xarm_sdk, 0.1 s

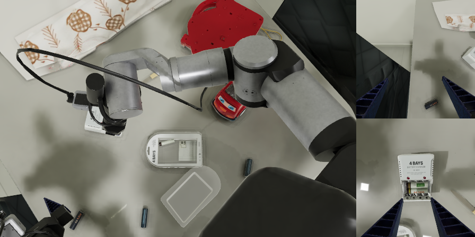R 485 -81 72, 22 14 -97, 54 -84 0, 53. L 441 224 189, 80 -10 -59, -15 -99 -3, 103. Camera 168 32 1081, 18 -21 -96, -75 -66 0
right.set_servo_cartesian([485.3, -81.2, 71.6, -180.0, -15.2, 32.7])
right.set_gripper_position(436)
left.set_servo_cartesian([440.9, 224.2, 189.3, -177.4, -54.1, -10.7])
left.set_gripper_position(850)

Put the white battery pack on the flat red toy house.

right.set_servo_cartesian([428.9, -113.4, 70.7, -180.2, -13.1, 36.7])
right.set_gripper_position(314)
